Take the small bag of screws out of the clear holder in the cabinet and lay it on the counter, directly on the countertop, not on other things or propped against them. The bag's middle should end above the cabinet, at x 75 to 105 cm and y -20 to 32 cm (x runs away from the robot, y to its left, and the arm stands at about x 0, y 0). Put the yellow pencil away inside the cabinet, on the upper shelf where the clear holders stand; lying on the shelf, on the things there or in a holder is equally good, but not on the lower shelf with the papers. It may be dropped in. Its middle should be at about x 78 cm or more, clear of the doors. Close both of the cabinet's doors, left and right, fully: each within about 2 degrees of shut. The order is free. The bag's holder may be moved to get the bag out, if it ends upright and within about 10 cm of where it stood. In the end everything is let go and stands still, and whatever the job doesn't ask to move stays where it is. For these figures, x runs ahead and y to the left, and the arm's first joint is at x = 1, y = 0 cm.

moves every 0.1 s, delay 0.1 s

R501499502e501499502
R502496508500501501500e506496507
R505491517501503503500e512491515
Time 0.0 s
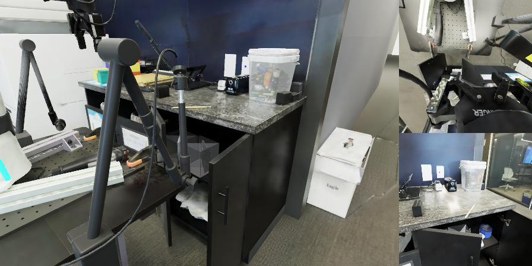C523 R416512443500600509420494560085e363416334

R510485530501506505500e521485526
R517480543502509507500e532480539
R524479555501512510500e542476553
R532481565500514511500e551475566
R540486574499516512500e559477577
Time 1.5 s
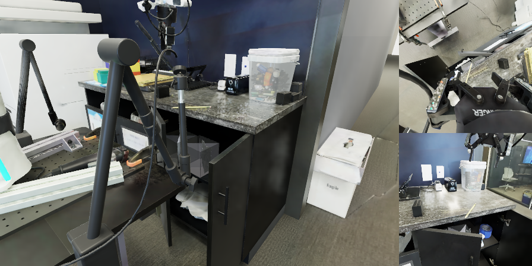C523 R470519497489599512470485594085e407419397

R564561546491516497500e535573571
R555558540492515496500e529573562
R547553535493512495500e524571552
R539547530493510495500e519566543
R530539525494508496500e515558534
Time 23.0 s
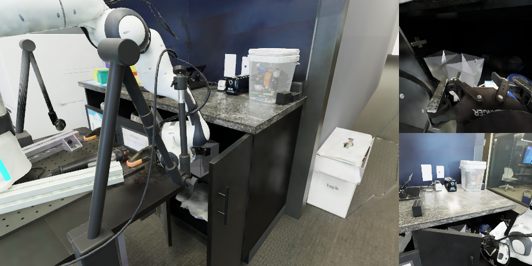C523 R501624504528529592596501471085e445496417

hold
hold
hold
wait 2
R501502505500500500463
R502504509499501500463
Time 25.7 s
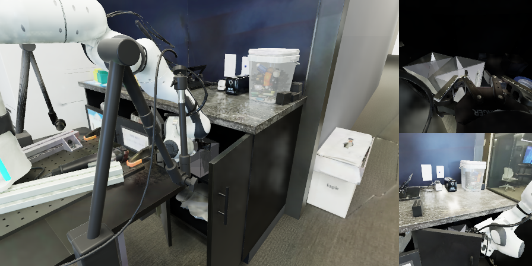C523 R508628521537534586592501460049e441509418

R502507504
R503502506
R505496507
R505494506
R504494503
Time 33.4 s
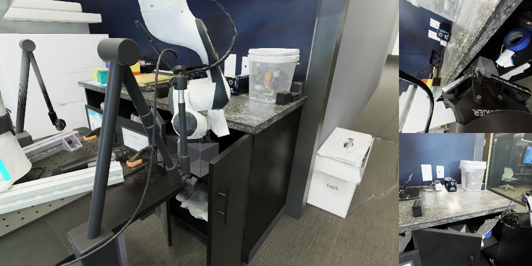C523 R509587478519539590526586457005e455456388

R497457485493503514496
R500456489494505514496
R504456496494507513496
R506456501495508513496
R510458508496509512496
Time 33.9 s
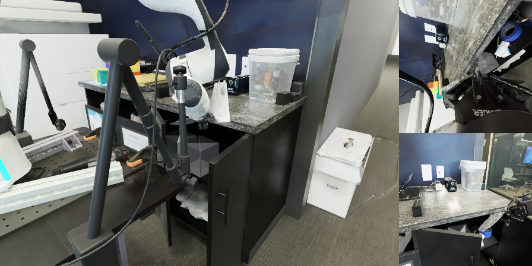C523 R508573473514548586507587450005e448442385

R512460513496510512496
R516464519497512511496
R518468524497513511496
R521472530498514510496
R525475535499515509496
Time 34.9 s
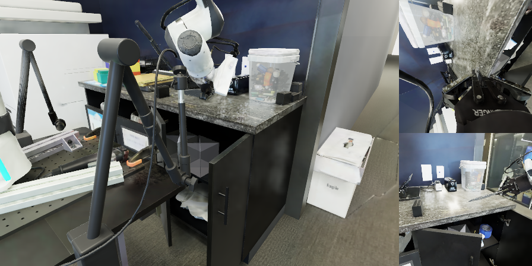C523 R516552487524557579469581451005e439434390

R532526546502517505496
R529528537501514504496
R527529532500512502496
R527527527500510501496
R525523525500509500496
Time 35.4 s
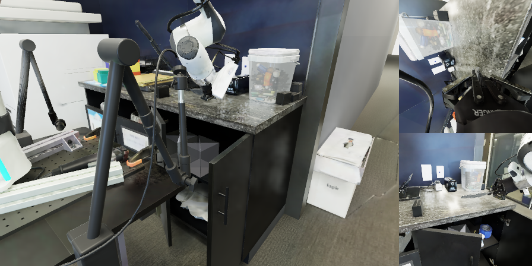C523 R521557498531557576456579458005e442443398

R523520523500508499496
R520517520499507498496
R518515518499506498496
R516513516499505497496
R515513515499505497496
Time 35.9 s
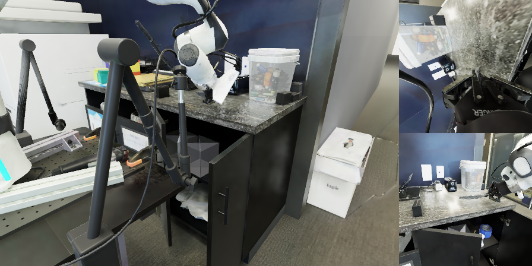C523 R525562502535557574452579462005e444449402

R514513515498505497496
R514513515498504498496
R512512514498504498496
R511510512499503498496
R511508510499503498496
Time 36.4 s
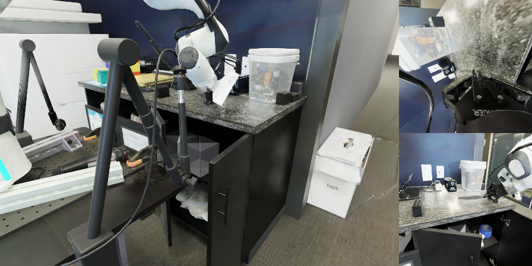C523 R526565505537557573451579463005e445453405

R510507508499502498496
R510506508498502498496
R509505508498502498496e499512511
R508504508499502497496e498510510
R508500508
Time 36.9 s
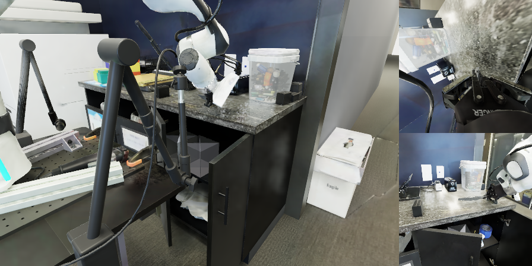C523 R527566505538558572450578463005e445455406

R506499505
R505499501
R504499499
R503499498
R501499498
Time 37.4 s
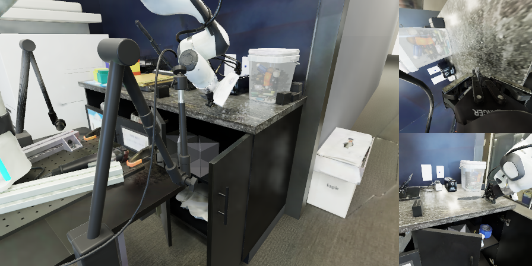C523 R529567507540557571452579463005e445457408

R499499498
R499499499
R499499499
R498499499
R498499499
R498499499
R498499499
R498499499
R498499499
R498499499
R498499499
R498499499
hold
R498499499500500501540
R499499499500500501540
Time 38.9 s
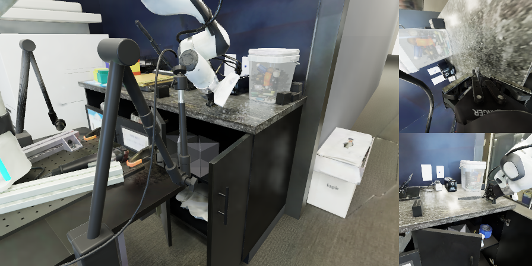C523 R529567507540557571451579463006e445457408

R499499499500500501540
R500497500500500500533
R502495501501500500525
R502495501501500500516
R501496501501500500507
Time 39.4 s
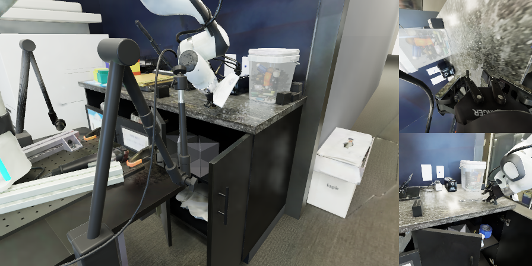C523 R528567507540558571451579463045e445457408

R501498501
hold
hold
hold
hold
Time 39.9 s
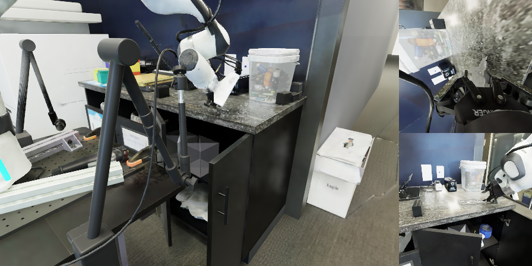C523 R529566507540557571451579464048e445456408

hold
hold
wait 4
R498499498
R497498495
R494495488500499500500
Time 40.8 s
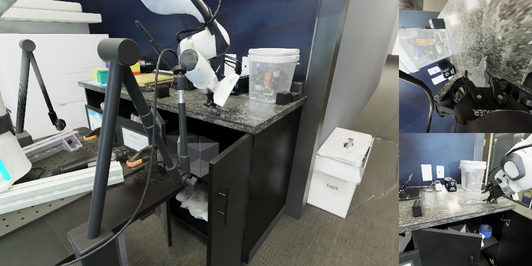C523 R528567507540558571451579464048e445456407

R492491482
R489484471498496498500
R488480463496493496500
R488478455494489494500
R489478450494487493500
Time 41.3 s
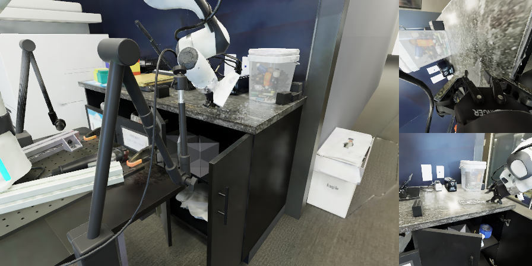C523 R527565499538559571453579460048e444451403

R490482458495489494500
R492486457495490495500
R493490456494489494500
R494492458494489494500
R497494455494490494500
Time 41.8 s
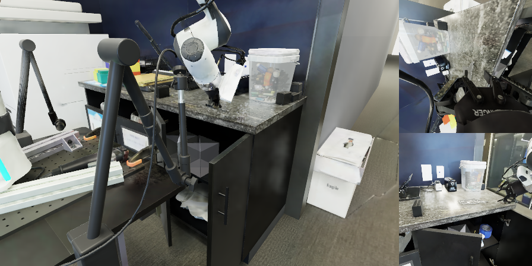C523 R526561483532562572466578448048e443441394

R500495452494491494500
R502496450493491494500
R504498449494491493500
R504498449494491493500
R505499449494491492500
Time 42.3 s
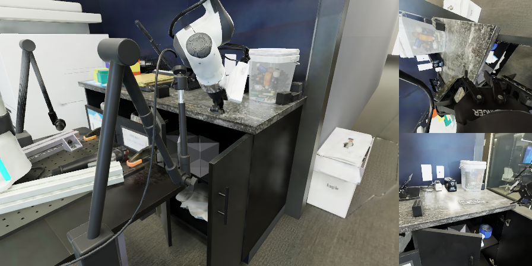C523 R527562466528566570477575438048e442436387

R503498463496493493500
R505498463496493493500
R506498462495492492500
R509499456494490492500
R514500453493489491500
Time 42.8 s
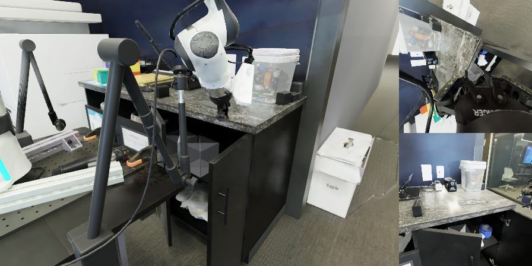C523 R529564451526569567487572431048e441434383

R518501452493488491500
R519502457494488491500
R523504460494487491500
R527507463494486491500
R530508468494486491500
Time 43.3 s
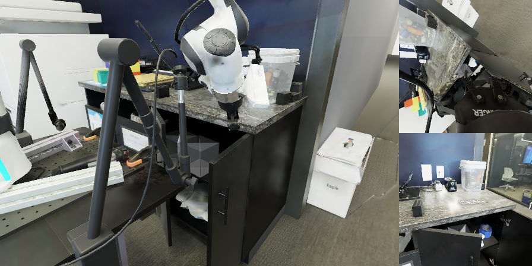C523 R533566434523573564503565424048e443433378

R535516472494485490500
R539524475493484490500
R535525481495486491500
R532535485495486491500
R529542488496485490500
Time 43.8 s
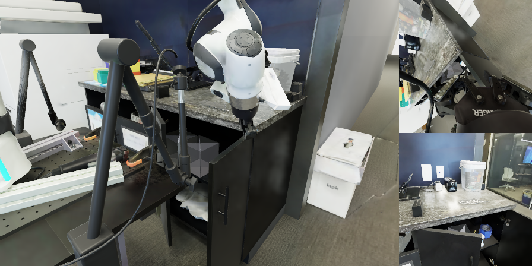C523 R541570423518577561521557421048e447438376

R525539491496487491500
R519543496497487491500e523538507
R514546500498488491500
R512543502498489491500
R504542508498489490500
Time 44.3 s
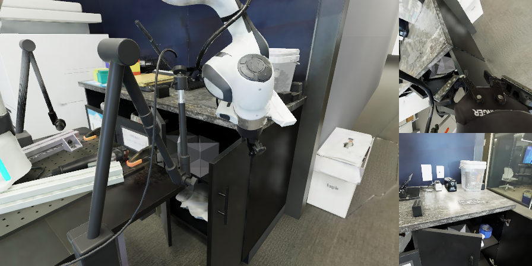C523 R543585419515579559537551422048e454447377

R498540513499490490500
R500530514499493491500
R493522518499495491500
R487516521499496490500
R486511521499496491500
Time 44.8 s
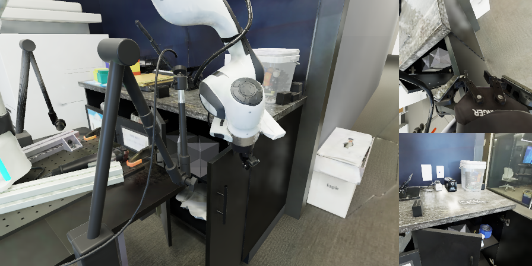C523 R538596423513579559548547426048e457454378

R477509525499496492500
R471507528499496493500
R472504526499497493500
R470502530500497493500
R469500533500497493500
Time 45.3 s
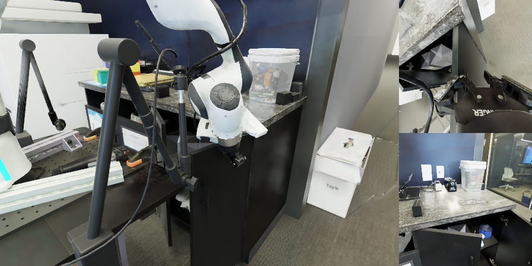C523 R529599432515578561555544429048e457454380

R472500529499498493500
R474501532499498493500
R477500536500498493500
R482499534500498493500
R485501538501498493500
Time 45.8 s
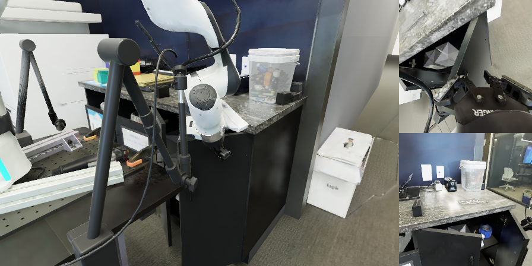C523 R519600445518576563559543432048e455453384

R488503541501498492500
R492505538501498492500e495509524
R497508542502498492500
R502510546503499491500
R507511543503499492500
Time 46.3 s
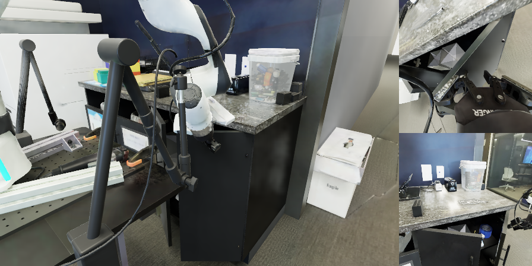C523 R512599458520572566564541435048e454454390

R512513546504499491500
R517515548504499491500
R519514543504500491500
R522515543504500491500
R523514540504501492500
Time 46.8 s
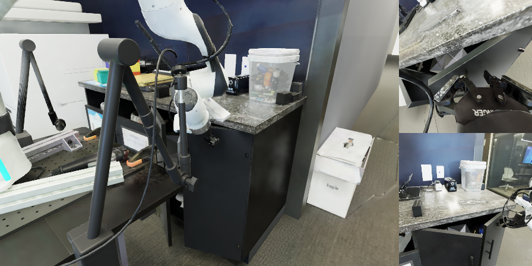C523 R512600474523567571569540440048e453459396

R523513535503501493500
R524513531502501493500
R523512526501501494500
R522511522501502495500
R520511518500502495500
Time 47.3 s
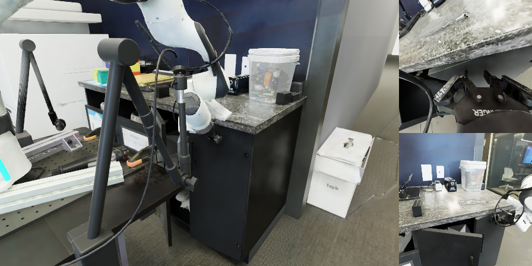C523 R516602484525563574571540442048e454466400

R516510513499502496500
R515510511499502497500
R515509510498502497500
R515509510498502497500
R514509509498502498500
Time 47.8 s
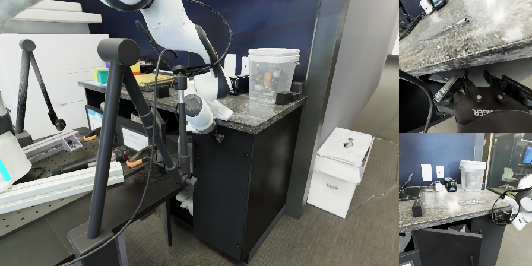C523 R519602489526561575572540443048e454469402

R513509508498502498500
R512509507497502498500
R511509506497502499500
R510509506497502499500
R510508505498502499500
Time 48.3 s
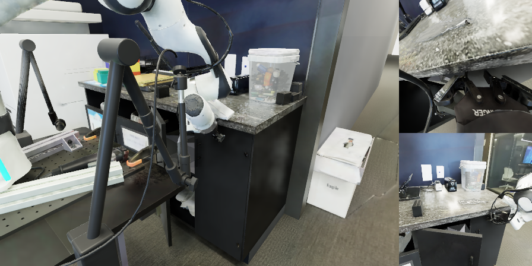C523 R520602490527561575572539443048e454471402

R509508504498502499500
R509508504
R509508504
R509507504
R508504505
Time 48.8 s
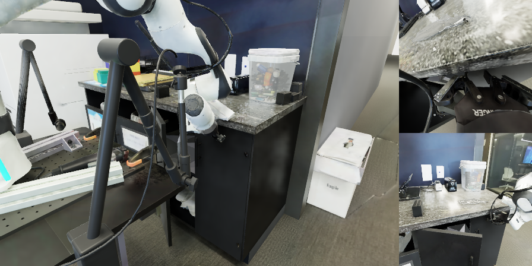C523 R521604490527562574572538442048e454472403

R508501505
R508498505
R507497505
R507495505
R507495505
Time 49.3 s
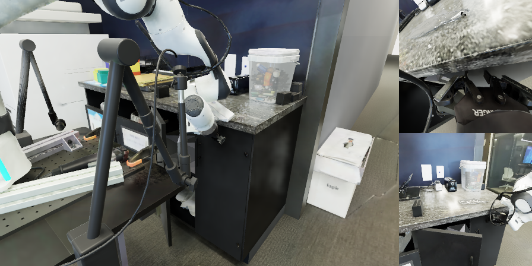C523 R521605490527563572571537441048e453473404

R507495505
R503493503501500499500
R498490502
R487484497500498501500
R476478492499497503500
R463471487497495505500
R452466482496494507500
R447464476495494507500
R444463476495494507500
R442463476494493506500
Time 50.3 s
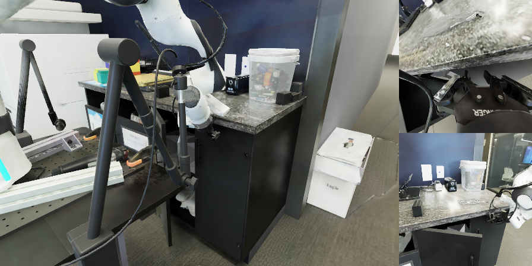C523 R513600490522566572572539442048e451465404

R440464477494492506500
R439464482494492505500
R439465486494492504500
R439465489494492503500
R440467492494491502500
